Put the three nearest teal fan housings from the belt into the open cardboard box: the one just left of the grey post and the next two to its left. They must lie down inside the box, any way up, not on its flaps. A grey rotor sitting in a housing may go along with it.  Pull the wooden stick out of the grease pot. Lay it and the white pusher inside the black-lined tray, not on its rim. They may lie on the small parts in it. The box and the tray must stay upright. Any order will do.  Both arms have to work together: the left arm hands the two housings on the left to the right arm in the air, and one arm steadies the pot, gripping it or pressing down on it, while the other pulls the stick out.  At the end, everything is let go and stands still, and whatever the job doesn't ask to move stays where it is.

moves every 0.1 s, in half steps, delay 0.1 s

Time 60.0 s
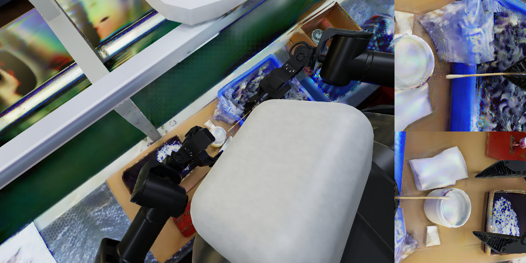C578 R544682305453578459434500575002e647601295 L519692285557570543562499421093e452644182

R404506445491494508499 L386460425500512503500
R434508461495496504499 L425484456500506503500
R416512462495498504499e458612493 L422496451499506502500e477444438
R378506443492498511499e436666469 L412486431500512497500e472420421
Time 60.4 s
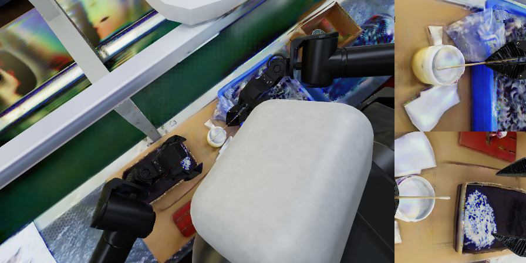C578 R528685296451574455433501574002e637604308 L502684274561569540555500416093e440630168

R353498430490496517499 L373492420498510503500
R359502434491496516499 L374490418499512502500
R365506436490498513499 L374490418499512502500
R369512434490498510499 L375492416498510503500
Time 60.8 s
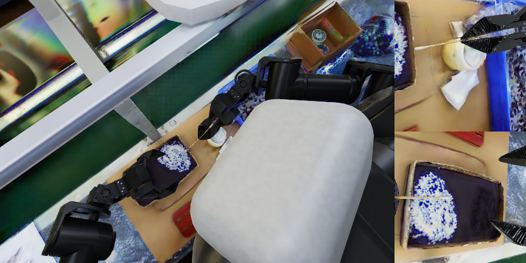C578 R501686283445567449432500573002e620632303 L482680259566567534546500411093e434610155

R372518431493496510499e385578466 L377490418498510503500
R388542429495498506499e397564458 L381492418496512502500e476400505
R403560422495498504499 L383492420496512502500
R432570437 L400492433498508503500
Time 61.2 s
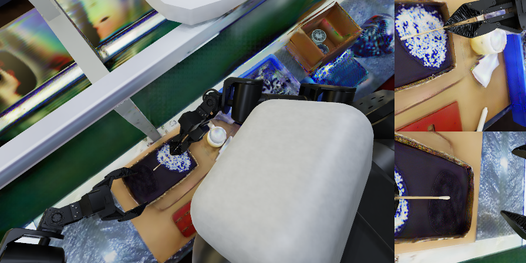C578 R477692269442561446431499573002e600646296 L460676243569566528537500407093e428589152

R450566453 L417494448499506502500e493470510
R475552476 L446496465e494486508
R490536487 L461498476
R496520499 L480498487
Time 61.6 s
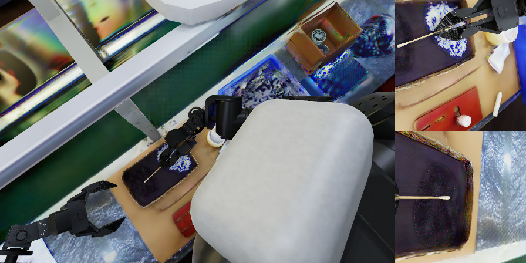C578 R468703261442560444431500572002e590651292 L446675233570567524533500405093e427584153

R497508500 L491500496
hold
hold
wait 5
R500500500500500500533
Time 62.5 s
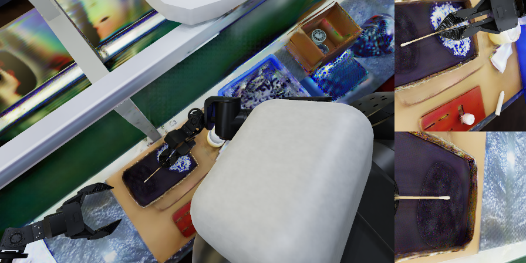C578 R468705261442560445431500572002e590651291 L444675232570567524533500406093e427584154

R500500500500500500533
R500500500500500500527
R500500500500500500511
R503486502500498500500
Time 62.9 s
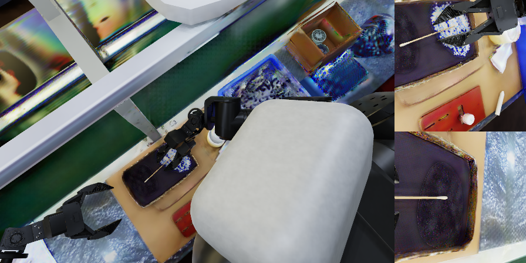C578 R468705261442560445431500572032e590651292 L444675232570567524533500406093e427584154

R505474504501494498500
R529452504504484498500
R552436501506476499500
R589454492506472499500
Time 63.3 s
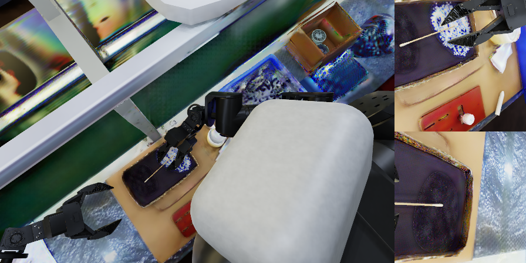C578 R472698261448562441425500566034e591649295 L444675232570567524533500406093e427584154

R617480480504470498500
R634498475504470495500
R633498472505470496500
R633500470505470496500e581462506
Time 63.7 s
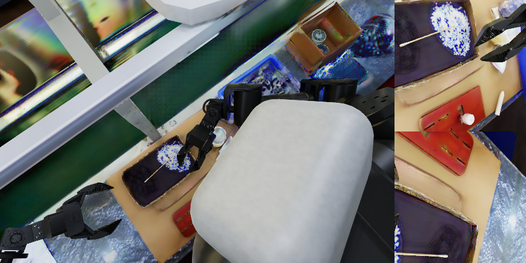C578 R494694258462565434413498549034e605642302 L444675232570567524533500406093e427584154

R634504468504470495500e577460500
R632510467504472495500
R631514468505472496500
R628520463504470495500
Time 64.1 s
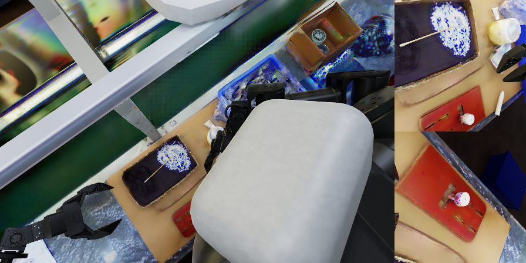C578 R521695252477568430404498529034e619633303 L444675232570567524533500406093e427584154

R622524461504472495500
R601522466504476495500
R583518470502480497500
R554510481501488498500e520486490
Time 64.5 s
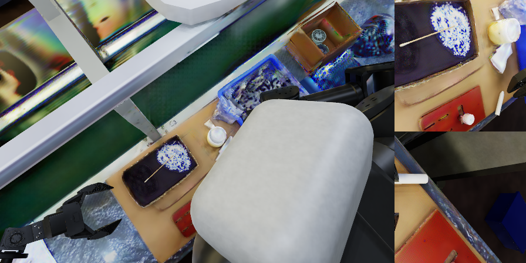C578 R542699245492570429401499510034e628625304 L444675232570567524533500406093e427584154

R537508488500494497500e514492491
R516502495
R508502499
hold
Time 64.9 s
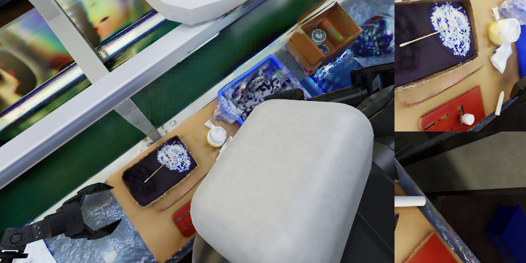C578 R548700243495571429400499506034e630623303 L444675232570567524533500406093e427584154

hold
R496514489
R490526480501498498500
R490536473
R490542473
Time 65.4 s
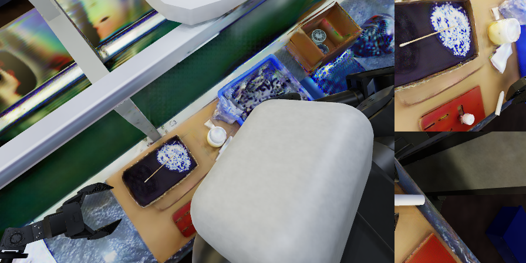C578 R547703241496571430400500505034e629626302 L444675232570567524533500406093e427584154

R496538479
R499528484
R500516493
R501506496
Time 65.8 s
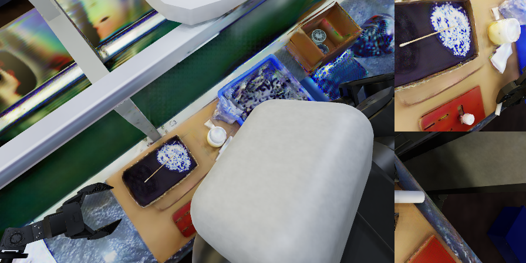C578 R546711237496571430400500505034e626631299 L444675232570567524533500406093e427584154

hold
hold
hold
R498500499500500500473
R498500499500500500473
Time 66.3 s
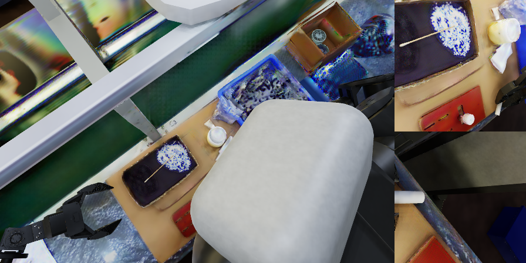C578 R546711237496571430400500505031e626631299 L444675232570567524533500406093e427584154

R500500500500500500480
R502500501500500500494
R502500501500500500494
R502500501500500500494
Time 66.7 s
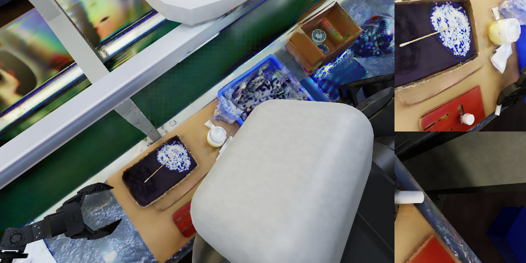C578 R546711236496571430400500505013e626631298 L444675232570567524533500406093e427584154

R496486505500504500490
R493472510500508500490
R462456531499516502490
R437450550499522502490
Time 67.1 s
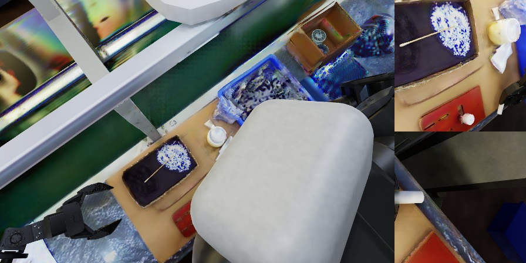C578 R545707238494571430400501510013e627630299 L444675232570567524533500406093e427584154

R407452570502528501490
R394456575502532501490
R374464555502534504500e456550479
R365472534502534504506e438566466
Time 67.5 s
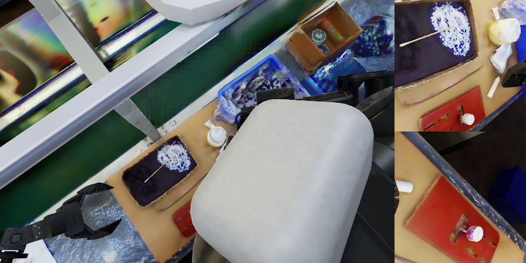C578 R527699251480571433405501530000e623632300 L444675232570567524533500406093e427584154

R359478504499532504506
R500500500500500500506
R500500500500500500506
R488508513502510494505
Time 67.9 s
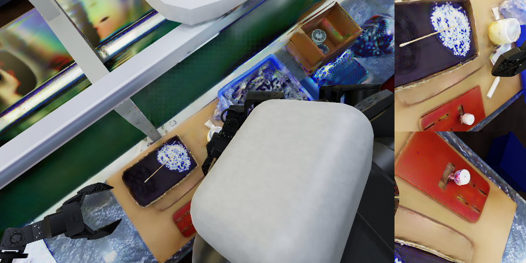C578 R512697253471571436409500542001e616640296 L444675232570567524533500406093e427584154

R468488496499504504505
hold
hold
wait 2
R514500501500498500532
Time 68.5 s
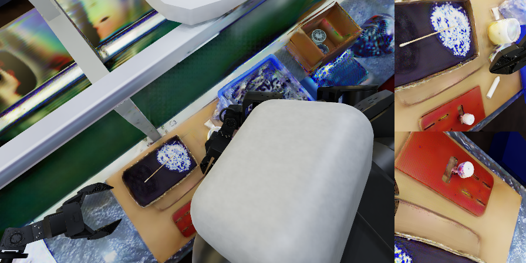C578 R510697254469572437411501545003e615640296 L444675232570567524533500406093e427584154

R532500501500496500532
R572502501500494500524
R603504500499492502509
R610508500498492499500
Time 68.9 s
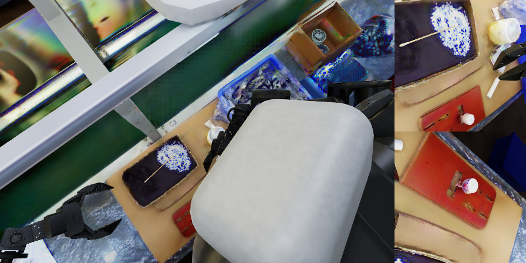C578 R519697254470571436409499541033e622635297 L444675232570567524533500406093e427584154

R599506502500492497500
R567502500500494500500
R544502501
R521502498
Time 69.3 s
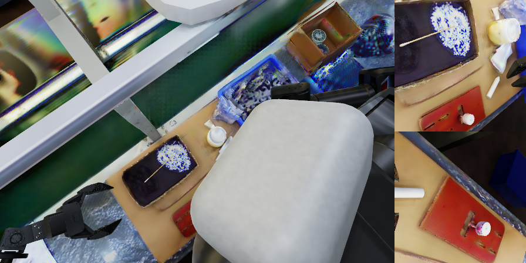C578 R535698254473571435407499537034e633622300 L444675232570567524533500406093e427584154

R508500499e505500494
Re502506491
hold
hold
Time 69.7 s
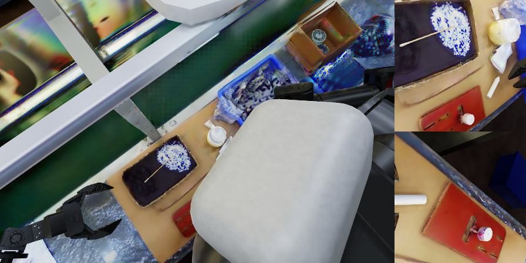C578 R537698254473571435407499537034e635621300 L444675232570567524533500406093e427584154

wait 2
R496510495
R491520488
R487536478498498499500
R482546471
